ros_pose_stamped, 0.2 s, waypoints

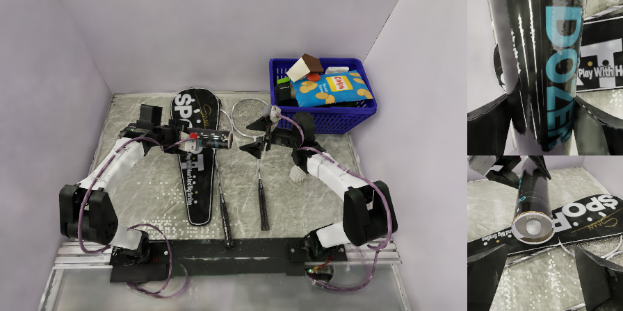R 331 -59 244, 30 95 -8, 95 -30 3, 83. L 376 167 184, 45 -61 -66, -78 10 -62, 65. Camera -173 8 949, 52 -3 -85, -2 -100 2
right_pose: {position: {x: 0.3312, y: -0.0591, z: 0.2435}, orientation: {x: -0.585, y: -0.444, z: -0.553, w: 0.393}}
right_gripper: {position: 0.0833}
left_pose: {position: {x: 0.3763, y: 0.1672, z: 0.1842}, orientation: {x: -0.529, y: 0.741, z: -0.414, w: 0.007}}
left_gripper: {position: 0.0654}

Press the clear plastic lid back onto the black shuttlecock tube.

right_pose: {position: {x: 0.3111, y: -0.0829, z: 0.2394}, orientation: {x: -0.591, y: -0.451, z: -0.529, w: 0.409}}
right_gripper: {position: 0.0838}
left_pose: {position: {x: 0.3884, y: 0.2438, z: 0.1627}, orientation: {x: -0.731, y: 0.571, z: -0.374, w: -0.002}}
left_gripper: {position: 0.0244}
